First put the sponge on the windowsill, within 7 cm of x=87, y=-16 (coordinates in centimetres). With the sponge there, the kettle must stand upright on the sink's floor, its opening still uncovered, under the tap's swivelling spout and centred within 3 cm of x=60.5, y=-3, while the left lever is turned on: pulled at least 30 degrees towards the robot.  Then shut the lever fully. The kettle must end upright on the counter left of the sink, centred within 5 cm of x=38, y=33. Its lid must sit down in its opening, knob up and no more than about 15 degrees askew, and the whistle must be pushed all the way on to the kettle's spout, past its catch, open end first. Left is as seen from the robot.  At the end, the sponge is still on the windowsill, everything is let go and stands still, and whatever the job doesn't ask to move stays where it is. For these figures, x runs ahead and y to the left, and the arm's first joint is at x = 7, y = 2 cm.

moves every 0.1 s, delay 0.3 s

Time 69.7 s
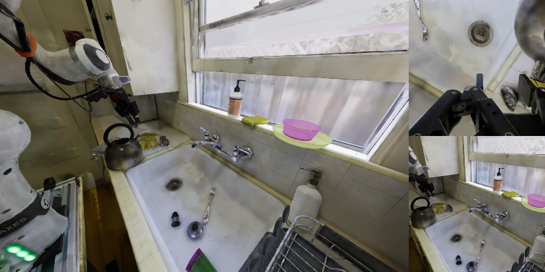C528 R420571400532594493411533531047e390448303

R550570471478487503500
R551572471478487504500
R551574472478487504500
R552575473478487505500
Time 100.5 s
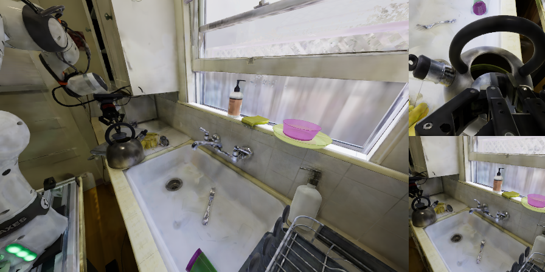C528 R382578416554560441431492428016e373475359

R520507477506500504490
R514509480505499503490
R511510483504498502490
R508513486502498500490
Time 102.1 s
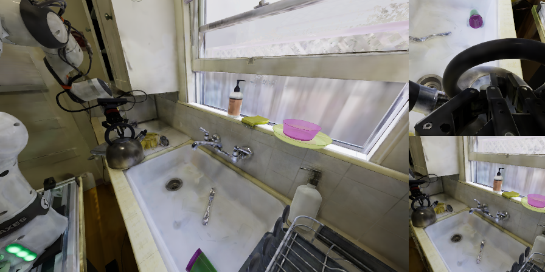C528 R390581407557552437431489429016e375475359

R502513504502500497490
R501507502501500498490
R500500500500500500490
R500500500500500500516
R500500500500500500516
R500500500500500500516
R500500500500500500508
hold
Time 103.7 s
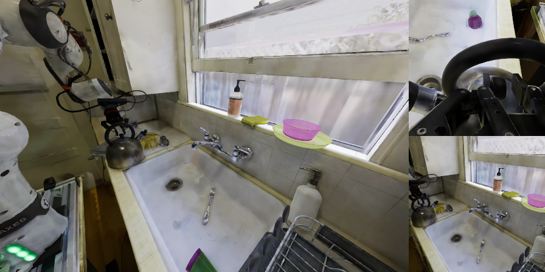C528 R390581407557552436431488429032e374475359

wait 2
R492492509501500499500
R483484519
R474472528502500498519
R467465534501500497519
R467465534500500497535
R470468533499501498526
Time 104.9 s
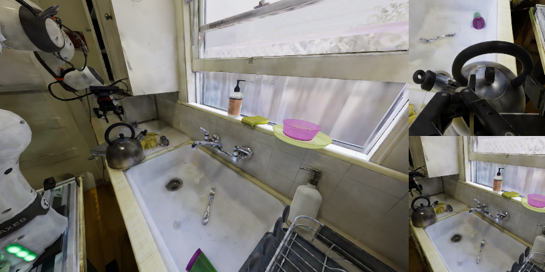C528 R377565419559553440432493427070e368478361

R502505501
R502503501
R502502501
hold
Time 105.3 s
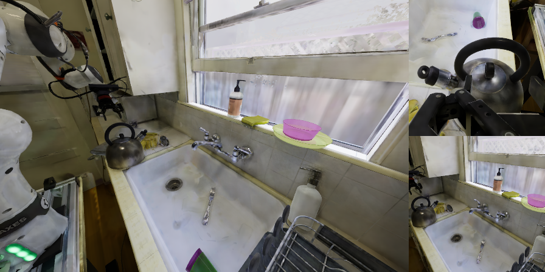C528 R376566421559553439431492428070e367480363

hold
hold
hold
hold
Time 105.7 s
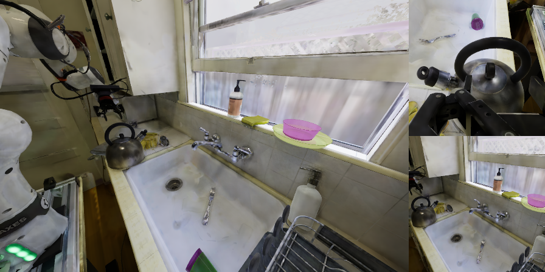C528 R377566421558552437430492429070e367482364

hold
hold
hold
hold
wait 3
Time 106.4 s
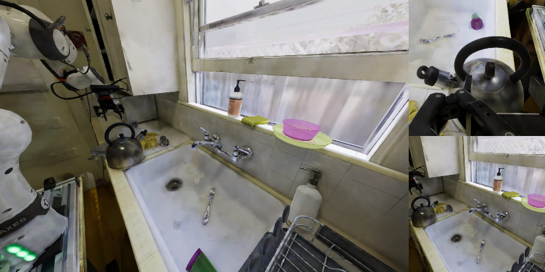C528 R376566421558552437431492429070e367482364

hold
hold
hold
hold
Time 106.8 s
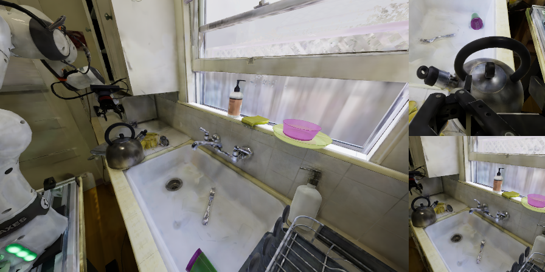C528 R377566421558552437430492429070e368482364

hold
hold
hold
hold
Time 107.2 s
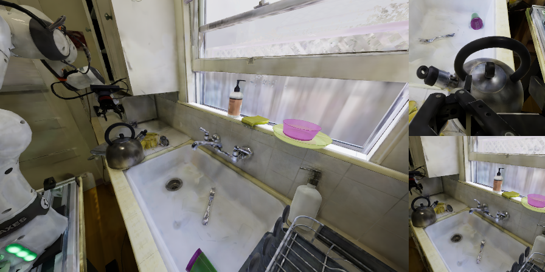C528 R376566421558552437430492429070e368482364

hold
hold
hold
hold
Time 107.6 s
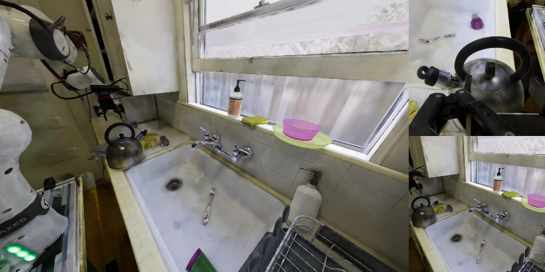C528 R377566421558552437430492429070e368482364

done
